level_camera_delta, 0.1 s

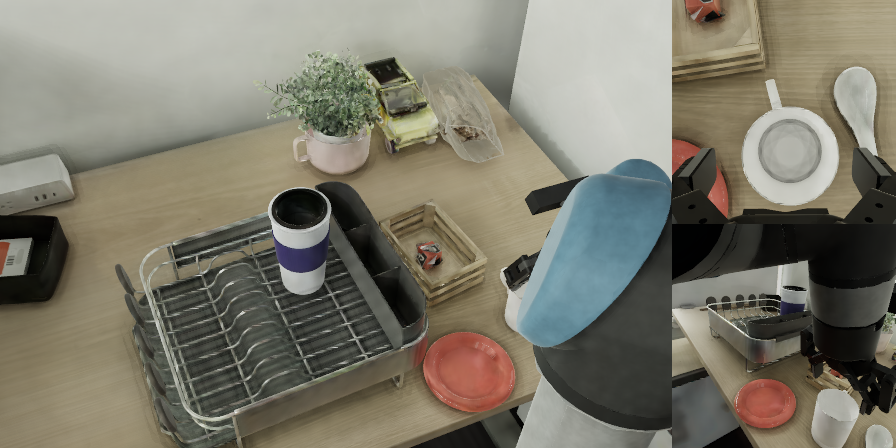R 302 855 695, -15 94 32, 93 3 36, 85. Camera 972, 0 73 68, 100 0 0

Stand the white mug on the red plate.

R501500503504495498499
